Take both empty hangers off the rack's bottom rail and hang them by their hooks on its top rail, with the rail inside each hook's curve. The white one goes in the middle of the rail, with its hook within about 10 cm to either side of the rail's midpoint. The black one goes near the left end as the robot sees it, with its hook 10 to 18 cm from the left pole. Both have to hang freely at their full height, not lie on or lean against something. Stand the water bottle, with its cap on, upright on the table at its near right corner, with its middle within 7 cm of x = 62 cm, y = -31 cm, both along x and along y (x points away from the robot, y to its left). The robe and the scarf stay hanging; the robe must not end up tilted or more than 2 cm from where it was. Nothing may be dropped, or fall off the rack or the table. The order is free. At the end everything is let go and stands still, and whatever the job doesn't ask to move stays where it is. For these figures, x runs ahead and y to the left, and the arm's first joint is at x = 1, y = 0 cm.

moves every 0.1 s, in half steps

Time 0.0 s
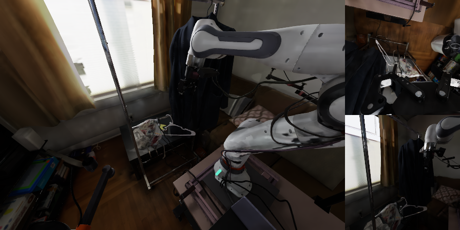C538 R521585396483598491429482432088e612531313

R497524503
R493550505
R487576511502500499490
R481592513503498501490
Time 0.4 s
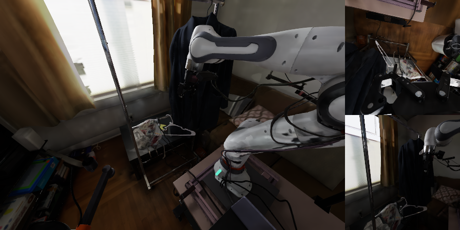C538 R521591397484598491428482433082e612531313

R479598514503498501491
R481600511503498503494
R481598511503496503493
R479598512503496503493
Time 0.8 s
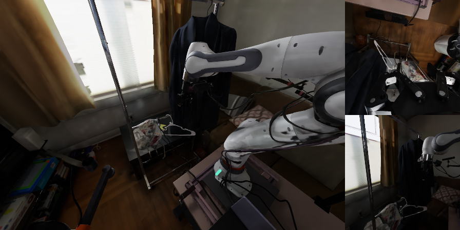C538 R519606399485598491428483433071e610530315

R482568509
R482568509503498503494
R480572509504498505494
R476586511504496505495
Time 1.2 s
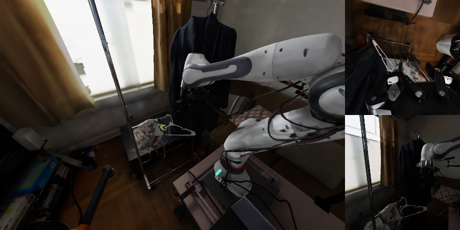C538 R517617400485599492428484433064e608528318

R482568509
R482572509501496504495
R481574511503498503495
R477586512503498503495
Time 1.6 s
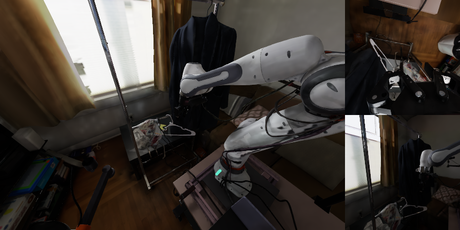C538 R516628401485599493428484432059e604526322

R480568509
R480574509503498501495
R478576510
R477588512505498502500
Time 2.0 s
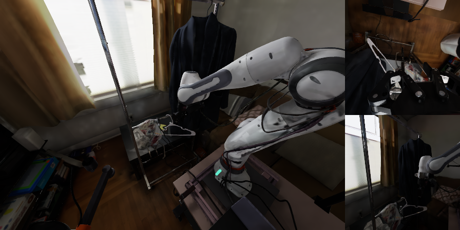C538 R514640402485599494428485432054e599524327

R482570509
R482574509
R480578509504496501500
R477588512506496500500
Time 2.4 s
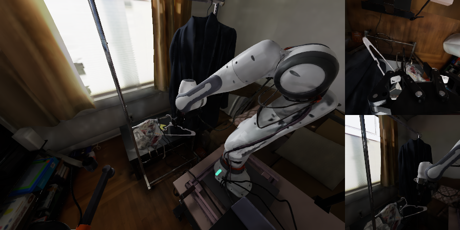C538 R512651403486599496428487432054e592523334

R482570509
R480576509
R479578512505500502500
R477590512507500502500
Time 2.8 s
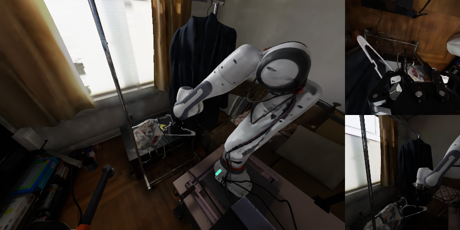C538 R511660404487599498428489432054e585523341

R482572509506498500500
R482576509506498498495
R480580509508500499495
R475588513510500499500
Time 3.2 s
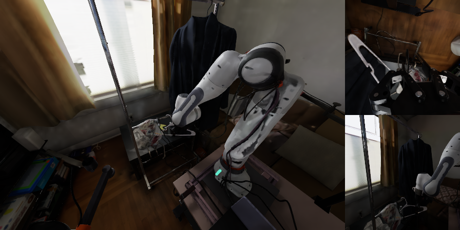C538 R509673405488599501428492431049e574524351

R479570512508502499500
R476576511506502498500
R473574514506502498500
R473574514508502499500
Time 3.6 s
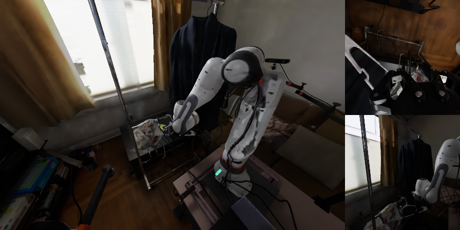C538 R508684405490599504429495430049e565528360

R476572515508504499500
R482552515506504500500
R482544515
R483534517506502500500
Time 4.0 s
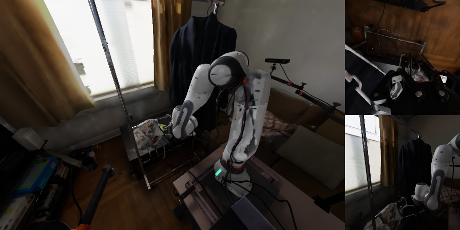C538 R507692405491599505428497430049e557533365

R485530518506502500500
R486526515
R486524514
R488522513
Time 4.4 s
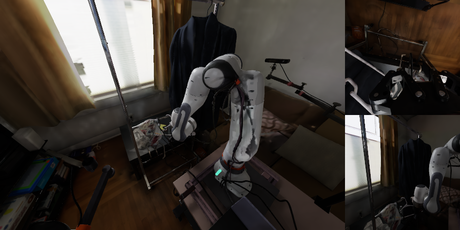C538 R506696406492599507428499430049e553535367

R488522515
R488522515504502501500
R489516512
R489510512
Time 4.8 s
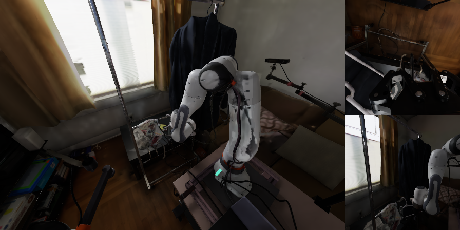C538 R505699406492599507428499430049e550538369

R489504510
R491500512
R491498512
R493498511
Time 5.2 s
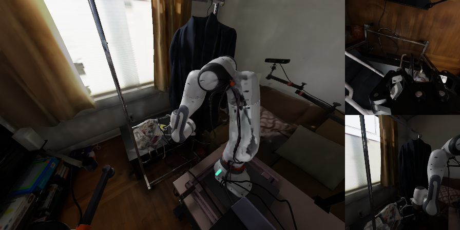C538 R505699407492599508428500431049e549538369

R494500508
R496500506
R499502503
hold
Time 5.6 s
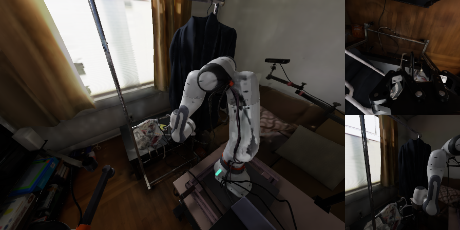C538 R504699408491599509428500431049e548539369

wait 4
R496518499
R492536501
R490558501500502500500
R488576502
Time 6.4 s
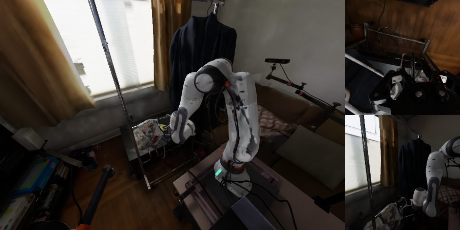C538 R504703408491599509427500431049e545542371

R486582503498502501492
R486580503498502501492
R486568503498502501490
R486556503
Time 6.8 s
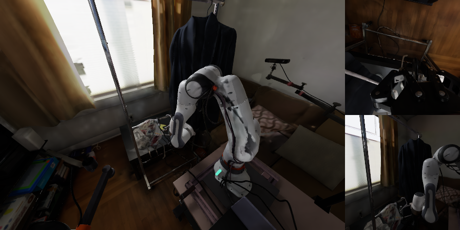C538 R503714409492599510427501432039e538550376

R488536502
R489520500
R490508497
R492500496
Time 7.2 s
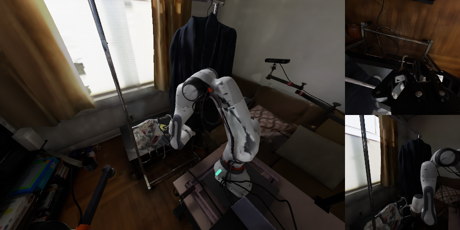C538 R502718409492599510427501432038e536554378

R497498497499502503462
R499498498499502503462
R502498499498500501464
R504498499500500500475
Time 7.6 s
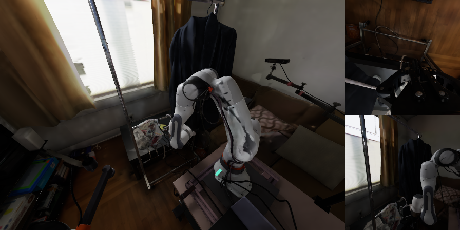C538 R501718409491599509426499432014e536554379

R504498499500500500486
R503498497500498500493
R503498497500498500493
R504498499500498500493
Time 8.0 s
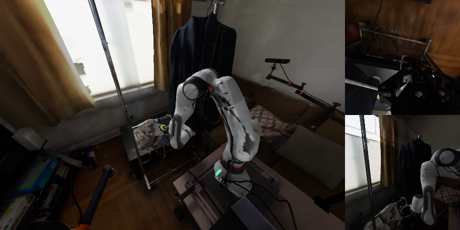C538 R501718409491599509426499432007e536554379

R504498499
R504498501
hold
hold
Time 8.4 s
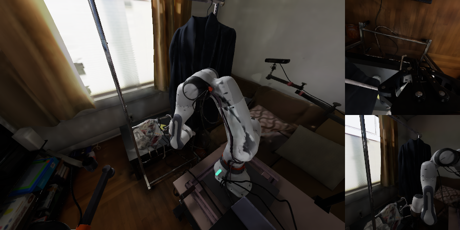C538 R501718409491599509426499432007e536554379

R502486499
R502474499
R501456497
R501438497
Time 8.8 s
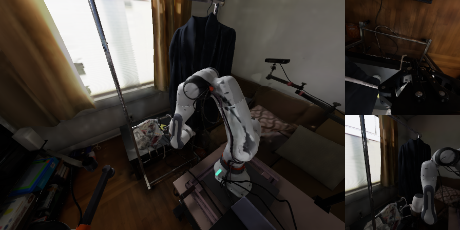C538 R501716409490599509427499432007e538552378

R501434497
R505434496
R506450494
R506466494498500494493
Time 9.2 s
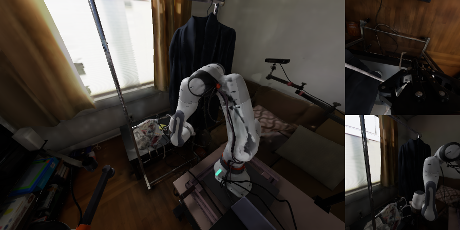C538 R501709409489599510427499432007e541547375

R508480493498500494493
R507488495498500494493
R507492495498500494493
R506492498498500494493
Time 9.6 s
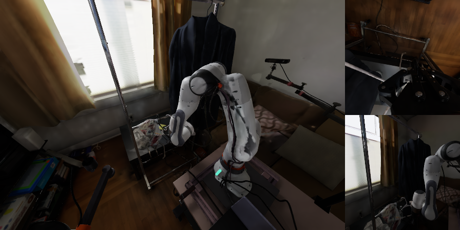C538 R502708409490599509427499432007e542545374

R502492499
R501492502
R499494503
hold
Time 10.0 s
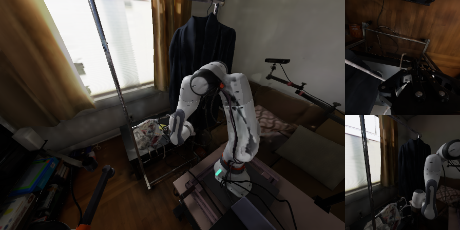C538 R502706409491599509427500432007e543544373

hold
hold
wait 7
R519498481497500499493
R535490460497500497493
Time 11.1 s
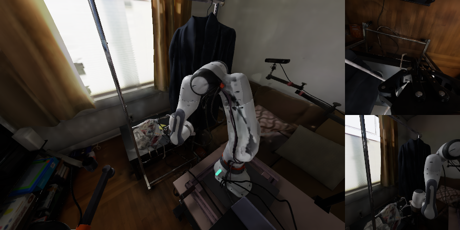C538 R503707408492599509427500432007e543544372

R553480441494502494493
R560464430492502494493
R553456434492502496493
R556428429488506491493
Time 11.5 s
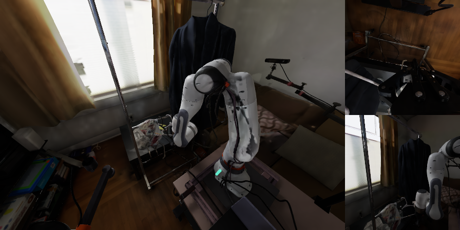C538 R511705400496600505427501431007e547540369

R560406424483510489493
R561374421478516485493
R559350420477520483493
R541378441483516489493
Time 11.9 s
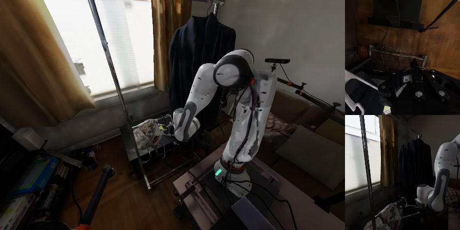C538 R519691390506600493424500435007e562529359

R544374444485516488493
R551374440482518485493
R558362435478522480493
R558348435478524480493
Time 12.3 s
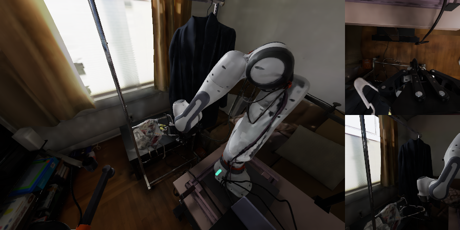C538 R526674380515597480420500440007e581523346

R553340441481524481493
R547338447481522483493
R538336452486520486493
R531338457490518489493
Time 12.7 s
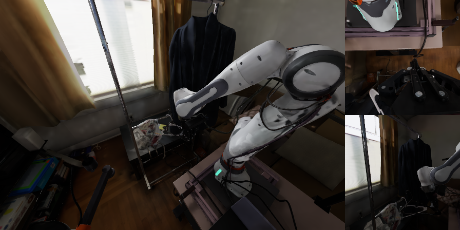C538 R533651371523592467416501446007e600524334

R521336463497514491493
R511336466500512494493
R501336472508508497493
R491336474510504499493
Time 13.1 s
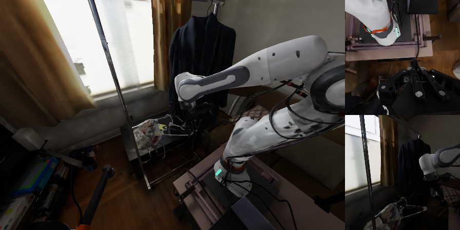C538 R535627365524590463415501447007e612528325

R478336480518500502493
R469338484521496505493
R456340490527494510493
R449340495529492511493
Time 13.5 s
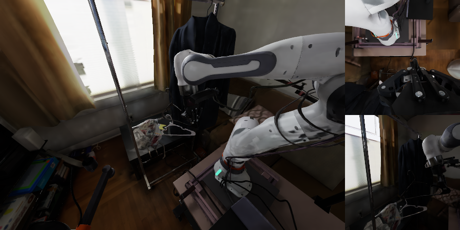C538 R532604361521594472418501443007e619531320

R444342503530492513493
R440342511530494513493
R436344523530496513493
R433344532530496513493
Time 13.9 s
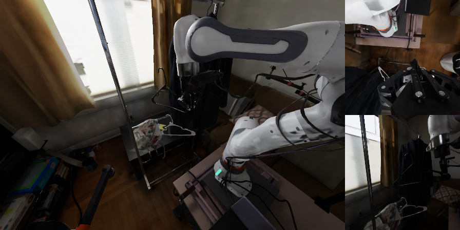C538 R524581360512598485422500437007e620532319

R426348543529498511493
R420350550529500509493
R413354559526502508493
R407358567524502508493
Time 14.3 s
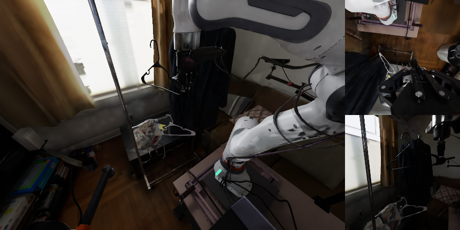C538 R515559364503600497425500434007e615529322

R401360575520506510493
R400362582520508510493
R424402567514508504493
R423404570514510504493
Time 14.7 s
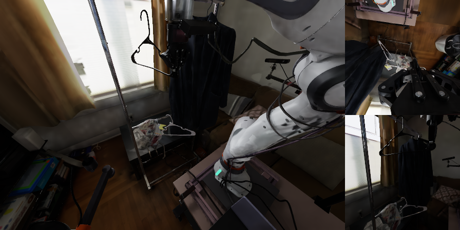C538 R504541371496600504425500434007e604525328

R416398574515510507493
R409382583517510511493
R405374587517510511493
R415392577514510510493
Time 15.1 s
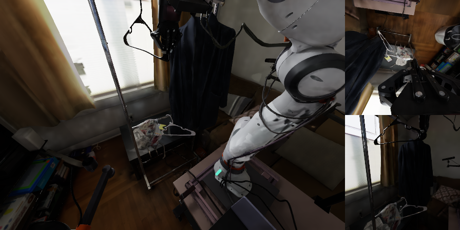C538 R495526379489599511424499434007e593523334

R423412570511510507493
R442444552508510504493
R459468540505510502493
R473482531504510501493
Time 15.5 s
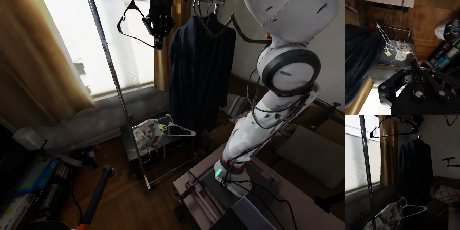C538 R488518384487598514425499434007e583523340

R483490523504510501493
R486492522504510499493
R488494521504510499493
R487498517502508499493
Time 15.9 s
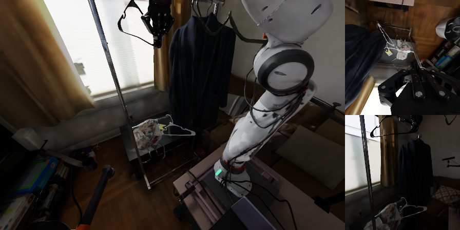C538 R487517386487598515423500436007e580523341

R489500512
R494502506
hold
hold
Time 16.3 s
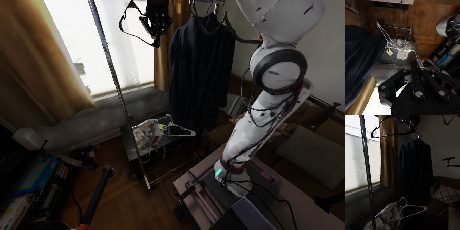C538 R486517387488598515422500438007e578523343

R503498497
R503500497
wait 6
R491502516
R477500531
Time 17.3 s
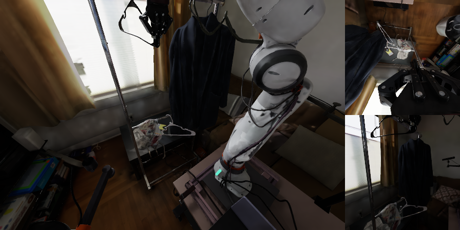C538 R486517387488598516422500438007e577523343

R462500549
R451498560
R452496557
R456504550497496499493
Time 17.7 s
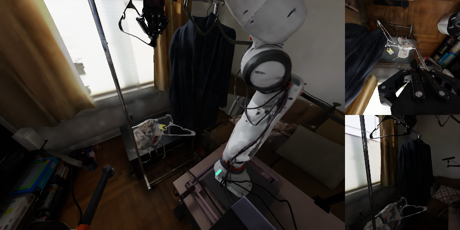C538 R481518394488598516420500439007e572524347

R463508541495496498493
R472512533495494498493
R479506524495494498493
R488508515495494498493e471512521
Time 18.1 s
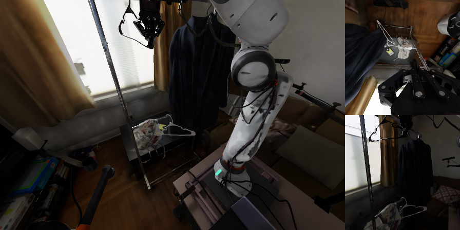C538 R478520397490599514420500440007e567526351

R494508506495494498493
R498510501495494498493
R499512498495494498493
R501516496493494498493
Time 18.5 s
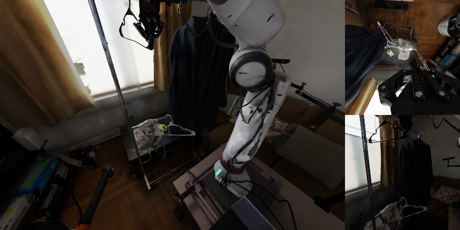C538 R478521398491599513420501440007e566526352

R501518496493494498493
R501514496493494498493
R503510497494494500493
R503506497496494499493
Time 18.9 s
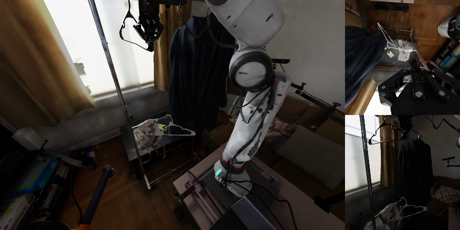C538 R478523397493599512420501440007e566526352

R504504499496494499493
R504504499496494501493
R502502499496494501493
R502502499496494501493
hold
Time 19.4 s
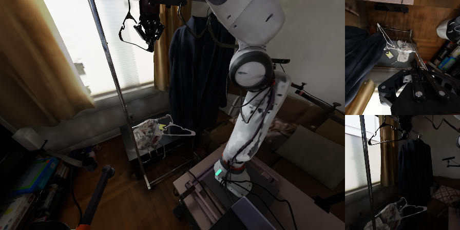C538 R478523397492599510421500438007e566526352

hold
hold
hold
hold
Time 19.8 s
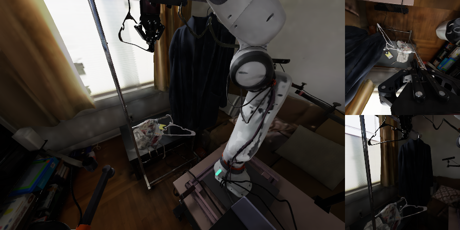C538 R479523397492599509422500437007e566526352

hold
R496500501
R496500501
R496500501501500502528
R496500501501500502528
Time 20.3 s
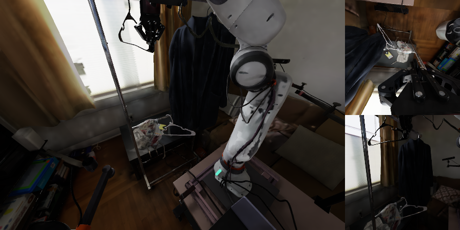C538 R479523397492599509422500437012e566526352

R496498501501500502528
R498500501500500500518
R498500501500500500508
hold
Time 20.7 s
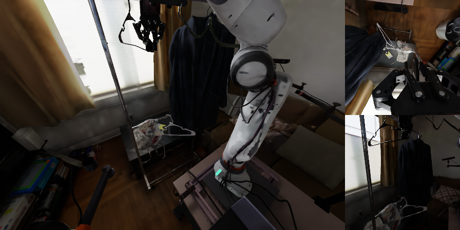C538 R479523397492599509422500437035e567526352

hold
hold
hold
hold
